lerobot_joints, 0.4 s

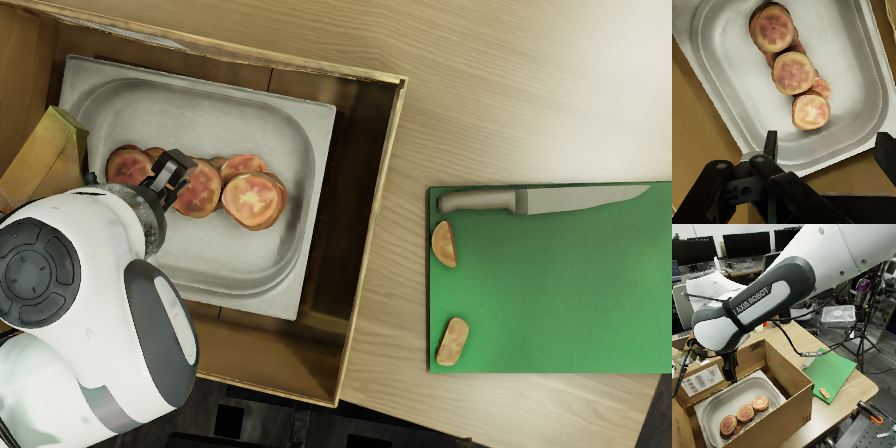R joints 20 13 10 -110 -5 124 150, 533 301 310, 2 1 -100, 88 -47 2, 69. Camera 670 83 1256, -13 4 -99, 15 -99 -6
{"j1.pos": 20.0, "j2.pos": 13.5, "j3.pos": 10.4, "j4.pos": -109.7, "j5.pos": -4.6, "j6.pos": 123.6, "j7.pos": 149.6, "grip.pos": 82}

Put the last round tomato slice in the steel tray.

{"j1.pos": 21.2, "j2.pos": 14.3, "j3.pos": 11.1, "j4.pos": -105.4, "j5.pos": -4.4, "j6.pos": 118.4, "j7.pos": 150.7, "grip.pos": 83}
